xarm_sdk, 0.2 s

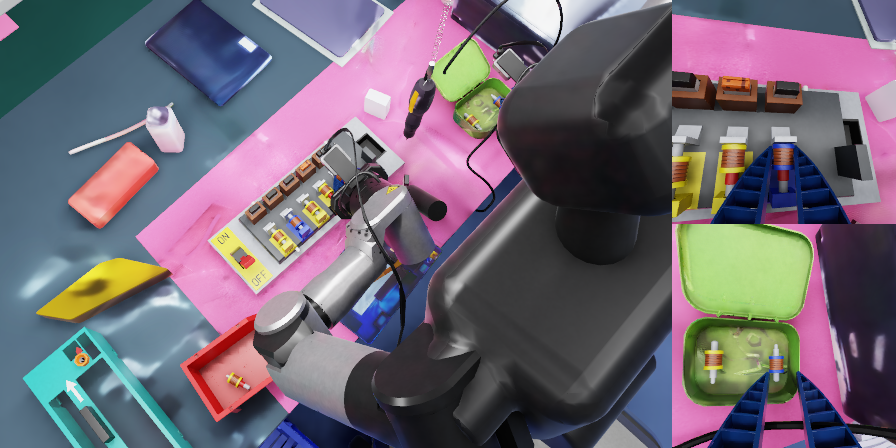R 250 -429 74, 46 -32 -83, -10 -95 30, 27. L 380 -57 62, 66 -22 -72, -6 -97 24, 20. Camera 62 298 1150, 23 -24 -94, -73 -69 0
right.set_servo_cartesian([250.4, -429.5, 74.2, 159.8, -28.0, 3.6])
right.set_gripper_position(224)
left.set_servo_cartesian([379.9, -57.5, 62.3, 161.5, -40.4, 8.9])
left.set_gripper_position(167)

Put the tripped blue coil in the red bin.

right.set_servo_cartesian([250.4, -429.4, 74.2, 159.8, -28.0, 3.7])
right.set_gripper_position(226)
left.set_servo_cartesian([386.8, -57.8, 63.4, 161.5, -40.3, 8.9])
left.set_gripper_position(0)
